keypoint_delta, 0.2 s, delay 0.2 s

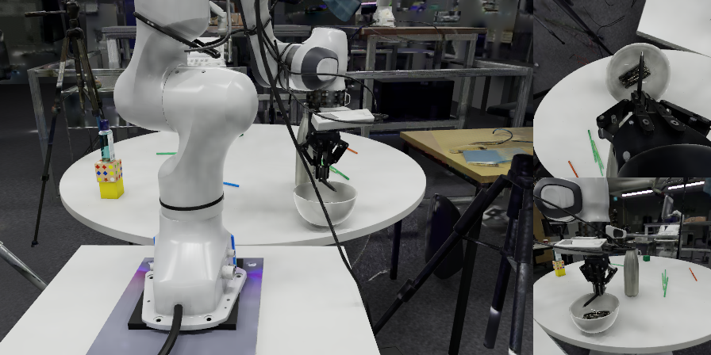R 134 367 1033, 0 100 -1, -96 0 -27, 11. Camera 478, 0 34 94, 100 0 0

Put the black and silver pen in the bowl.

R500499495490500499511500504
